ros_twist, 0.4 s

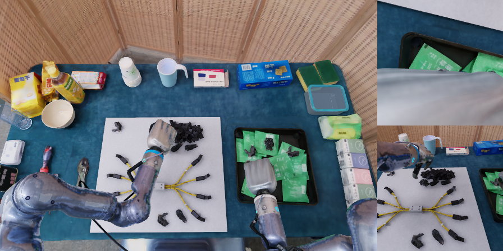R 339 -251 67, 0 0 -100, 97 23 0, 43, tips -25 87 123, -39 125 139, -48 81 99, -53 75 77, -67 75 62. L 461 77 75, 11 22 -97, 88 -48 0, 57, tips 0 82 130, 15 130 149, 21 86 90, 34 80 75, 51 84 68. Camera 222 -29 840, 37 1 -93, 1 -100 0

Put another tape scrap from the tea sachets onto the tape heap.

right_twist: {linear: {x: 0.092, y: 0.076, z: 0.007}, angular: {x: 0.01, y: 0.01, z: 0.12}}
right_gripper: {position: 0.033}
right_thumb: {thumb_x: 0.000, thumb_y: 0.000, thumb_z: 0.000}
right_index: {index_x: 0.000, index_y: 0.000, index_z: 0.000}
right_middle: {middle_x: 0.000, middle_y: 0.000, middle_z: 0.000}
right_ring: {ring_x: 0.000, ring_y: 0.000, ring_z: 0.000}
right_little: {little_x: 0.000, little_y: 0.000, little_z: 0.000}
left_twist: {linear: {x: 0.044, y: 0.100, z: -0.004}, angular: {x: -0.12, y: 0.05, z: 0.16}}
left_gripper: {position: 0.064}
left_thumb: {thumb_x: 0.000, thumb_y: 0.000, thumb_z: 0.000}
left_index: {index_x: 0.000, index_y: 0.000, index_z: 0.000}
left_middle: {middle_x: 0.000, middle_y: 0.000, middle_z: 0.000}
left_ring: {ring_x: 0.000, ring_y: 0.000, ring_z: 0.000}
left_little: {little_x: 0.000, little_y: 0.000, little_z: 0.000}
